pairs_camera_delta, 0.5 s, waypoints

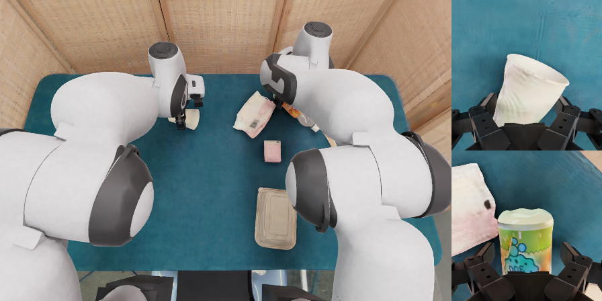R 227 -185 965, -1 36 93, 79 -57 23, 85. L -152 -117 934, -1 38 93, 12 92 -37, 74. Camera 864, 1 -36 -93

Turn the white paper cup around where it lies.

R: position x=+1 y=-1 z=+0 rotation rx=+0.1 ry=+0.1 rz=+0.0 | L: position x=+2 y=+0 z=+1 rotation rx=+1.3 ry=-11.3 rz=-29.9 grip=-1
